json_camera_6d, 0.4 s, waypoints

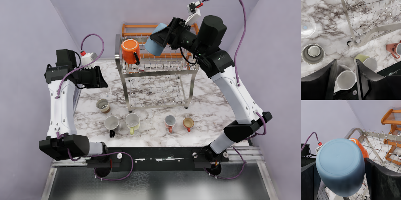R 36 -255 548, -74 -60 30, 56 -30 77, 71. L -240 -79 703, 42 -13 90, 91 0 -42, 35. Camera 855, 0 -49 -87
{"right": {"position": [0.036, -0.255, 0.548], "rotation": [0.373, -0.740, -0.560, 0.557, -0.305, 0.773], "gripper": 0.071}, "left": {"position": [-0.240, -0.079, 0.703], "rotation": [-0.051, -0.992, -0.118, 0.906, 0.004, -0.423], "gripper": 0.035}}

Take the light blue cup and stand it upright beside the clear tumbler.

{"right": {"position": [0.026, -0.210, 0.523], "rotation": [0.687, -0.718, -0.114, 0.299, 0.136, 0.945], "gripper": 0.030}, "left": {"position": [-0.170, -0.092, 0.610], "rotation": [-0.522, -0.806, -0.280, 0.637, -0.150, -0.756], "gripper": 0.035}}
